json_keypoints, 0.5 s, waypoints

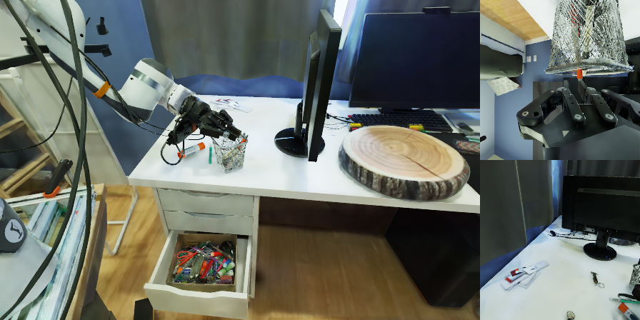R 479 300 137, 69 -63 -36, 67 74 0, 25. Camera 311 -322 500, 23 78 -58, 96 -29 0
{"arm": {"points": [395.7, 375.6, 180.3, 463.6, 283.9, 137.0, 493.6, 316.9, 137.0]}}

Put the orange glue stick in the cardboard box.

{"arm": {"points": [350.0, 390.7, 260.0, 426.9, 320.7, 196.2, 448.9, 359.1, 196.0]}}
